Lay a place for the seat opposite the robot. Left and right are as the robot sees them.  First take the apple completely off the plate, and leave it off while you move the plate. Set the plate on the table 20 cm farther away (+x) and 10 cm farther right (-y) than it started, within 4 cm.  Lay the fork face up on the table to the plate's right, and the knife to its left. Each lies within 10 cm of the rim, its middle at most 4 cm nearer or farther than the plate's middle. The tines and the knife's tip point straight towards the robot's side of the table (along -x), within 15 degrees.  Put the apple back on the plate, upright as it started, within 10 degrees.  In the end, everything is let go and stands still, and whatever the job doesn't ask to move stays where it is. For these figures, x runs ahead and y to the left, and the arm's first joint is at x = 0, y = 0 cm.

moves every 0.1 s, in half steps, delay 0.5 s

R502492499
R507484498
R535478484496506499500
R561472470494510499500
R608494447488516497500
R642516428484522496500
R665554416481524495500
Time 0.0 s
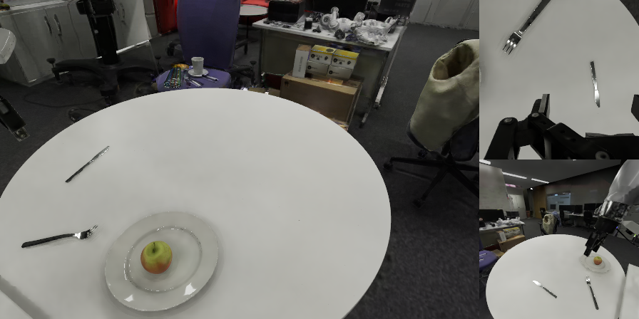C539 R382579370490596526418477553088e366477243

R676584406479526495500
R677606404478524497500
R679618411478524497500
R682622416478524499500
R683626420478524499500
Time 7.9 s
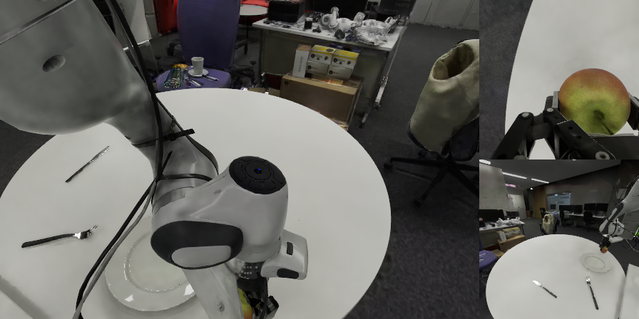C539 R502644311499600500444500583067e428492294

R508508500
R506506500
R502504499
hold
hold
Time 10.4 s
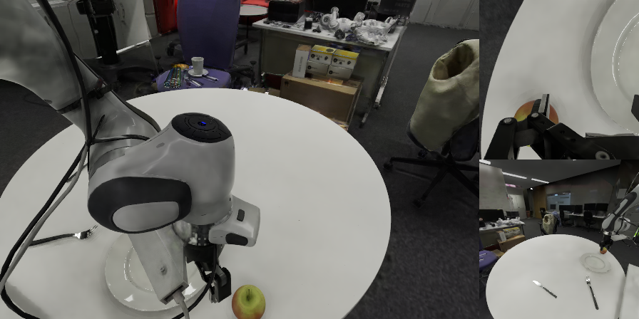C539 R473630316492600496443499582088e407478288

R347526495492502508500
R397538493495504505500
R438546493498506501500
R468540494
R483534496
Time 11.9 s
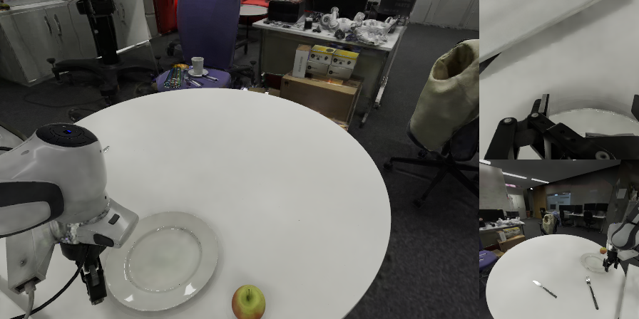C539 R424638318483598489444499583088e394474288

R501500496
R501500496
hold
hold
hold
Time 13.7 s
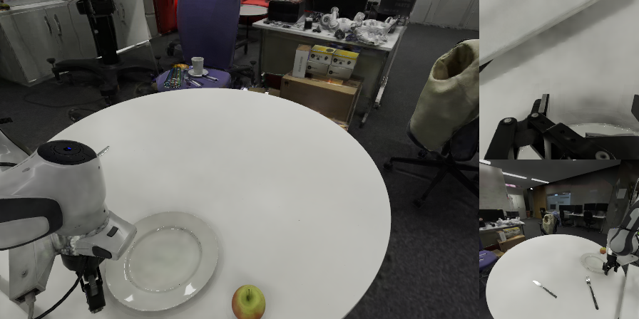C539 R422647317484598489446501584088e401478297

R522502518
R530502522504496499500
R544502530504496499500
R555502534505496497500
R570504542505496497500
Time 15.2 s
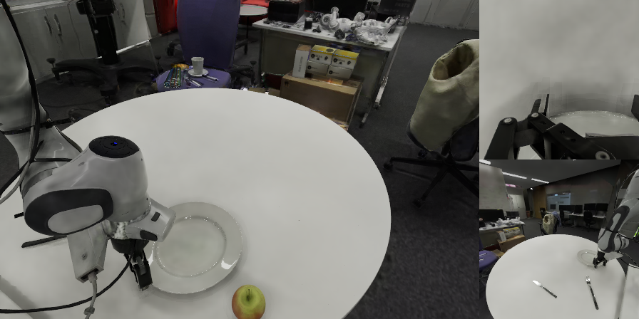C539 R445651333492600495446500584088e410485306

R595508559503494497500
R582508550502494499500
R572506543500494498500
R553506528
R539506518
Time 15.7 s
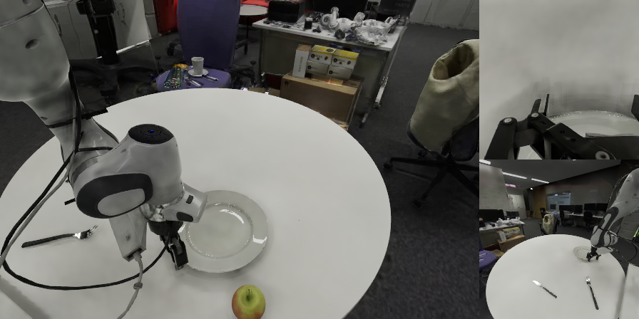C539 R462651345498600499446500584088e415490310

R524504510
R517502504
R514500503
R512500501
R510500500
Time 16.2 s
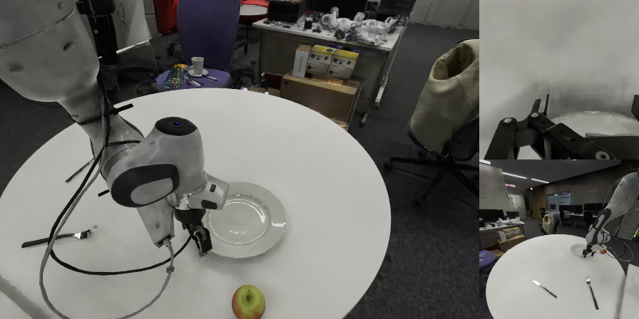C539 R472652352501600501446500584088e418494313

R510500500
R510500500
R508500500
R504500501
hold
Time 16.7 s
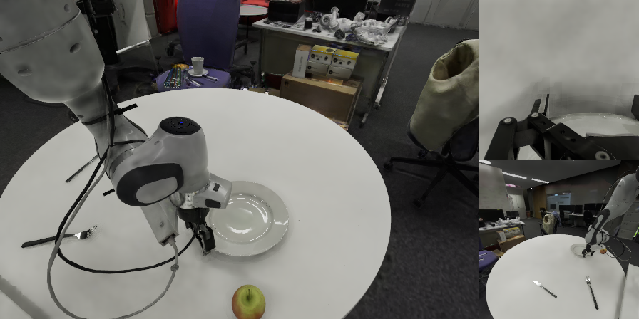C539 R473652353501600500445500584088e419495313

hold
hold
hold
hold
hold
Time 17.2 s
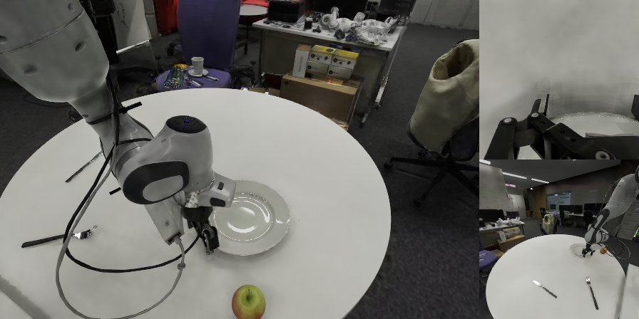C539 R475652353500600499443501582088e419495313

R498486500
R498472500
R498438500
R496406501
R481396510502484500500
R465402518502468499500
R423432534500436500500
R391460549500408500500
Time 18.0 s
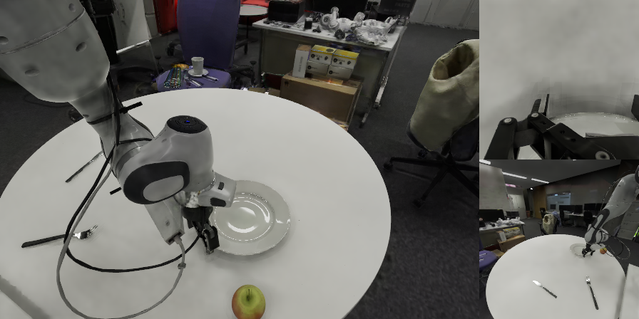C539 R475651353500600499443500582088e418494312

R364480565498384500500
R353488575498370500500
R352490578500364500500
R356488579500360498500
R363486579502358499500
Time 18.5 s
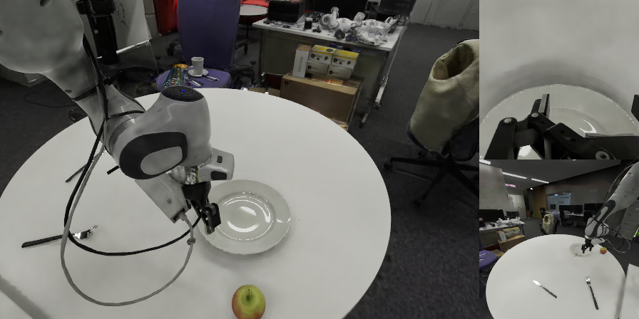C539 R470638360500600501424500565088e413488308

R365486578500358498500
R365488578500358498500
R367490580500358498500
R368494584500358498500
R370498589500358500500
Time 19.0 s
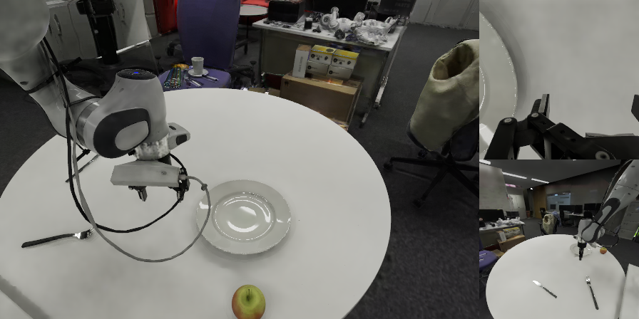C539 R444638377499600500401499484088e407486310

R369504593498358500500
R371508595498358500500
R368510599498358500500
R366512598498356500500
R366512600498358500500
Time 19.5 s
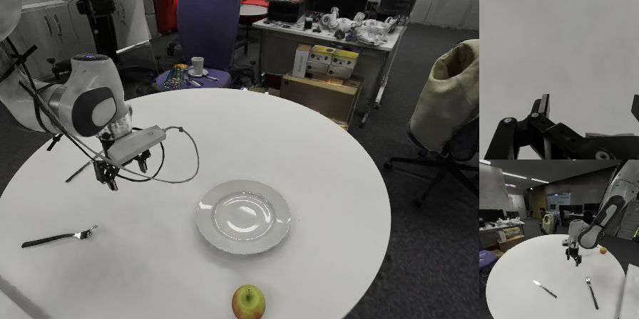C539 R419635393500600501453500412088e404487314

R364514600498358501500
R371514595498368501500
R379516589498376501500
R406524569498404501500
R427530552498428501500
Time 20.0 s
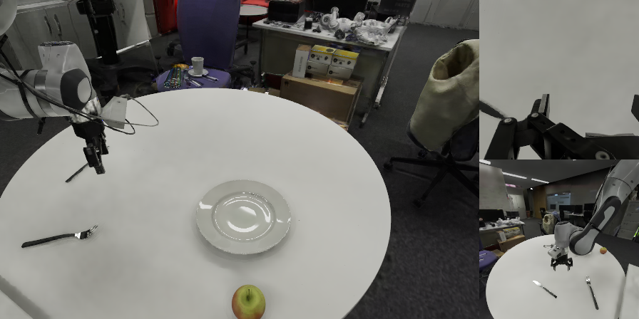C539 R395635410501600500542500409088e403493321

R455538532498458501500
R471542517498476501500
R480536507498488501500
R481530503498492500500
R483520502
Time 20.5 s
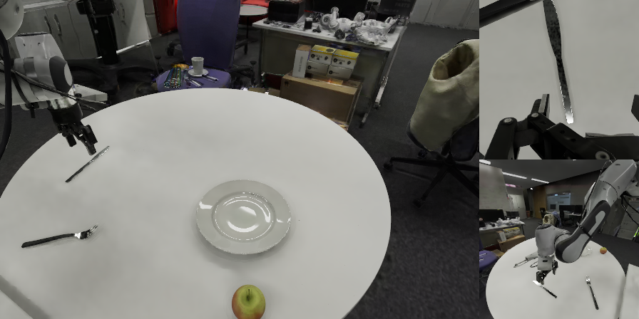C539 R376635424501600501591500459088e403501330

R484514500
R484510500
R484508500
R484508500
R482510498
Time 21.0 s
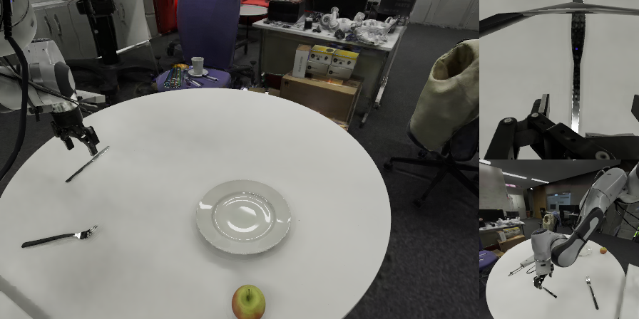C539 R374640427499600500595500467088e404506334

R484510498
R490508500
R496504501
hold
hold
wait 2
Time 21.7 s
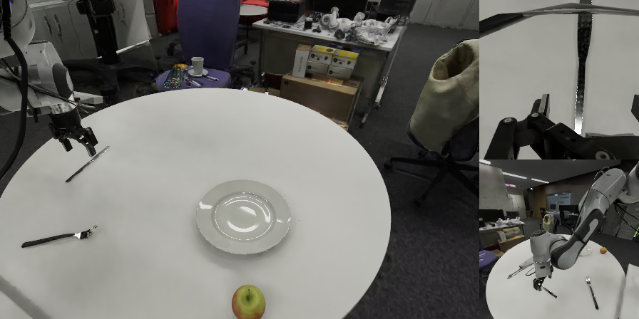C539 R372641426501600499595499470088e403507335

hold
hold
hold
R497504497500502502460
R497510497501502502460
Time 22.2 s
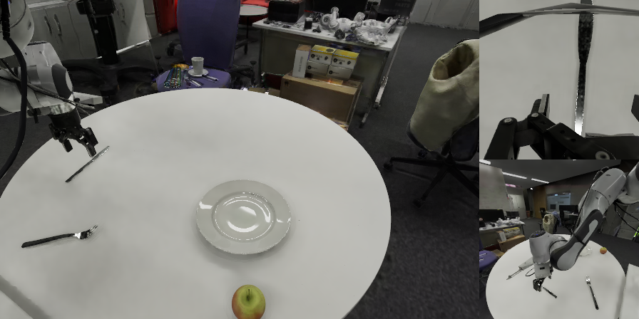C539 R373641427501600500595499469088e402507335

R497510497501500502460
R495514495502500500463
R496516493502500500473
R498514493502500500482
R496516491502502499491
R495516488
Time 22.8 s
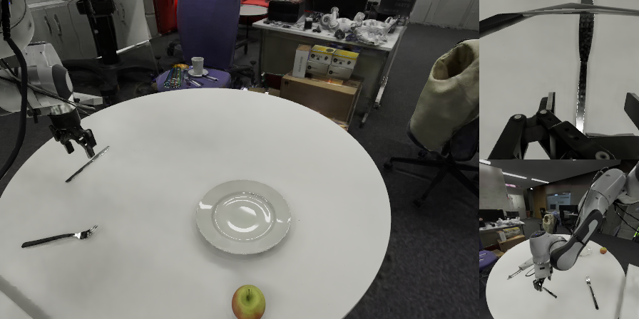C539 R372642426500600499595499469067e402507336

R495516488
R493516488
R495516488
R497514489
R498516491
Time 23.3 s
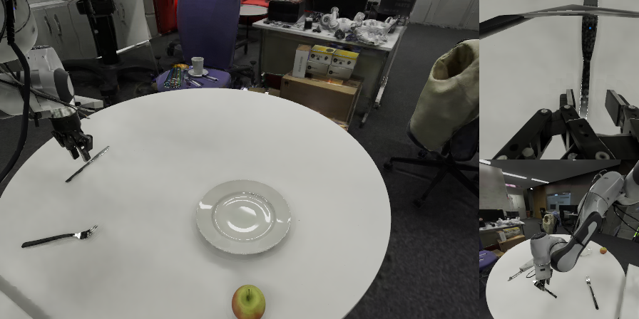C539 R371644425499600499595500469040e402508336

R498518491
R500516494
R499518496
R500518498
R500514500
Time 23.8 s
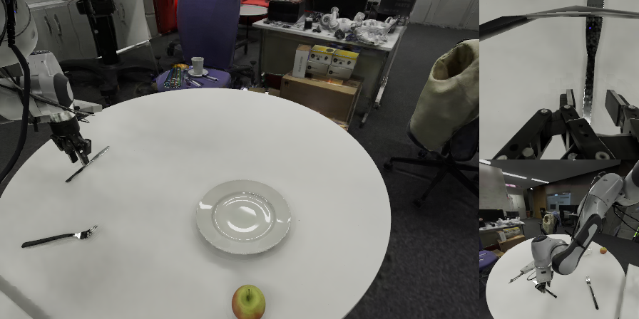C539 R370647424499600498595501468040e402509337

R500516502
R501518502
R501514504
R501516504
R500518506
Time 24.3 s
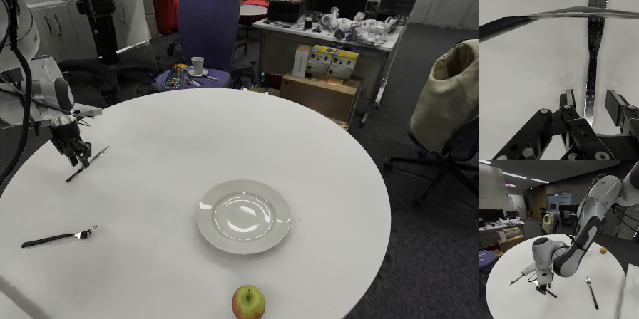C539 R370649423499600498595501468040e402510338

R500514506
R500518508
R500524506
R500500500500500500500
hold
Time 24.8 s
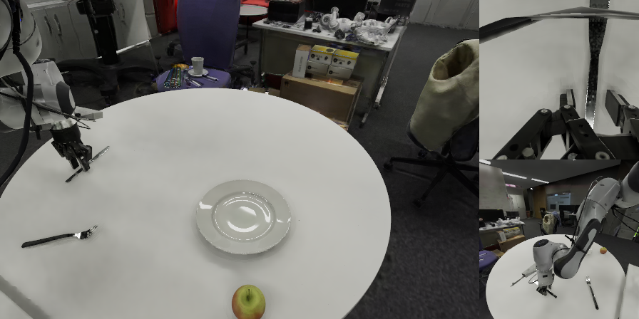C539 R370652422499600498595501468040e402511338

hold
hold
R500500500500500500460
R500500500500500500460
R500502500500500500463
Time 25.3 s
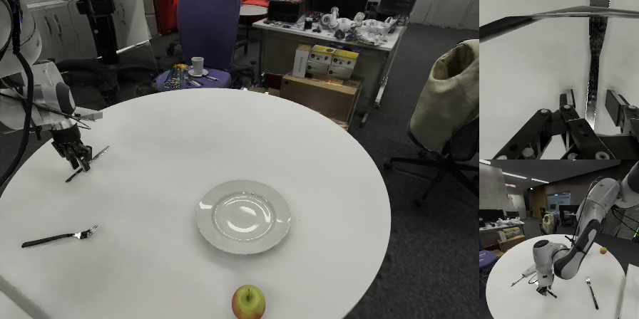C539 R370652423499600498595500468040e402511338

R499504498500500500472
R497504495500500500481
R497502495500500500490
R497486495500500500490
R497472495500500500490
R501438494
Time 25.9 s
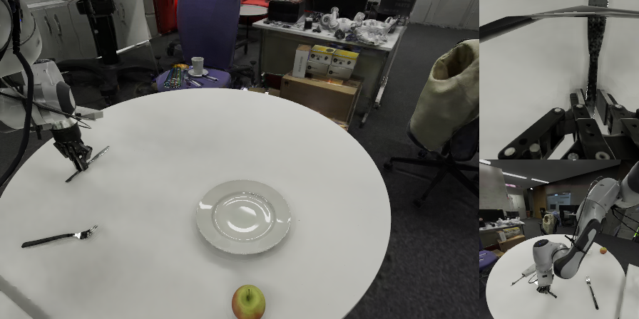C539 R370651423499600499595500468011e402511338

R506408493498504500490
R533402484499526498490
R556410473497546495490
R591436457497580495490
R617458445497608495490
R637474439497628495490
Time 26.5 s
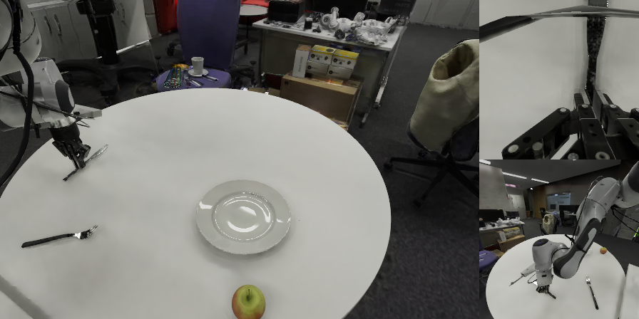C539 R369648424498600499594502467011e402510337

R647480442500640494490
R646480444501646494490
R643476447503648495490
R639474448503648495490
R638472450503650495490
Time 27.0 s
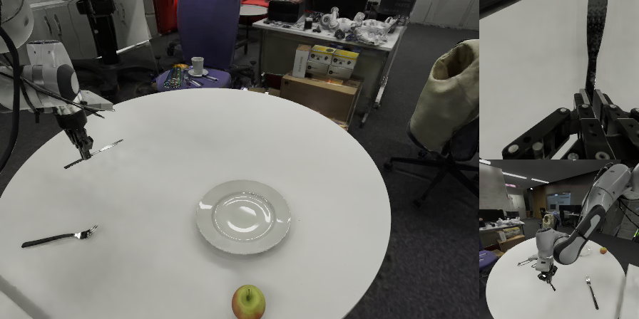C539 R383639421497600498568500427010e404502331

R638472450501650494490
R638474452501650494490
R637474454501650494490
R635476455501650494490
R634476457501650494490
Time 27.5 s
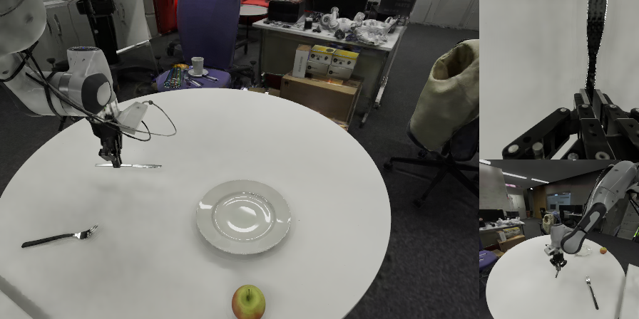C539 R411640412497600498482498402010e406498326

R633474461501650494490
R630476469501644494490
R624478473501638494490
R599498482501612496490
R577518488500590498490
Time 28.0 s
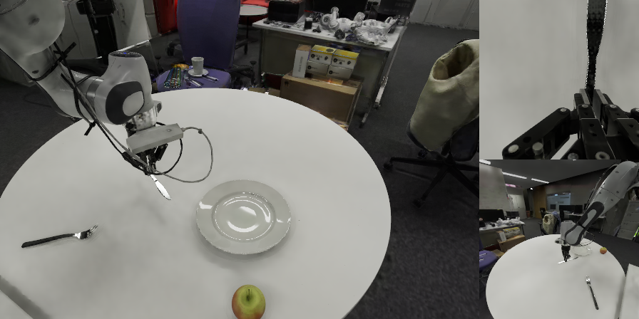C539 R438640403498600498409497458010e408496323

R546542499500558498490
R525556506500534498490
R513558514501518496490
R511552515501510496490
R511534515501508496490
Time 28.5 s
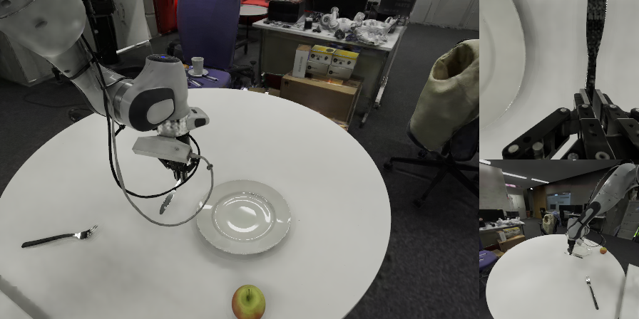C539 R460639395499600500406499535010e411498323

R513518514501506496490
R513502514503504497490
R514496512503504497490
R510494509
R510494509
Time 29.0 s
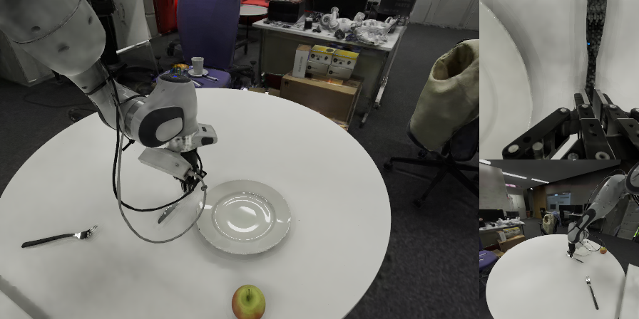C539 R461650394498600499412499547010e413503327

R511494507
R510494509
R509494506
R507496506
R503496503
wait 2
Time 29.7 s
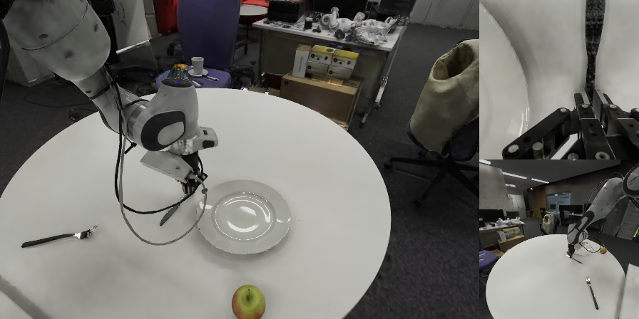C539 R462651395498600500412499548010e414505328

hold
hold
R498500500500500500529
R498500500500500500529
R498486500500500500529
